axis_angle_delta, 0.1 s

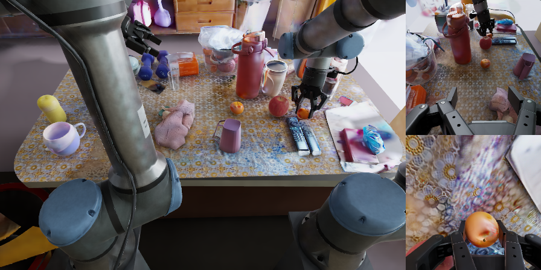R 468 -357 24, -32 8 -94, -75 -64 20, 48. L 560 168 251, -1 -82 -57, -100 0 1, 76. Camera -219 33 657, 68 -1 -73, -2 -100 -1

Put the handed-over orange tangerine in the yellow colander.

right position: -0.7 0.6 4.0; rotation: 0.43 -0.86 -0.29 0.2; gripper: 0.7
left position: 0.0 0.0 0.0; rotation: 0.34 0.85 0.41 0.1; gripper: 7.6
